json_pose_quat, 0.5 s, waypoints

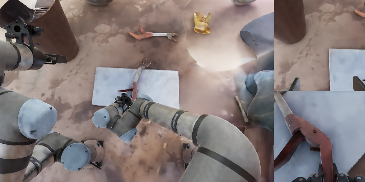R 298 92 53, 45 -31 -84, -74 -66 -16, 19. L 371 373 419, 48 2 -88, 2 -100 -1, 88. Camera 67 27 920, 34 2 -94, 2 -100 -1
{"right": {"position": [0.298, 0.092, 0.053], "rotation": [0.044, 0.865, -0.412, 0.283], "gripper": 0.019}, "left": {"position": [0.371, 0.373, 0.419], "rotation": [0.006, -0.969, -0.007, -0.246], "gripper": 0.088}}

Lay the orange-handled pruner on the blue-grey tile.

{"right": {"position": [0.298, 0.092, 0.050], "rotation": [0.048, 0.866, -0.411, 0.281], "gripper": 0.045}}
